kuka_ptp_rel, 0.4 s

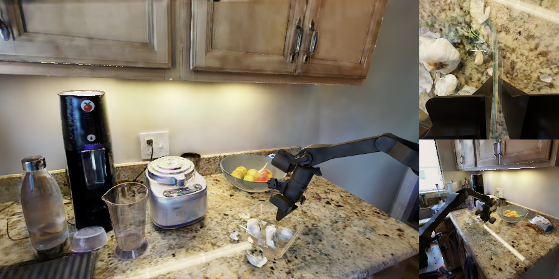R joints 21 150 121 -51 -18 -2, 475 241 40, 4 34 -94, 42 -86 -29, 4. Camera 20 698 502, 88 -36 -31, -36 -93 5

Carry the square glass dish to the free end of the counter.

PTP_REL {A1 -0.03, A2 -1.78, A3 1.79, A4 -3.54, A5 0.02, A6 -0.04}
GRIP(0.0)
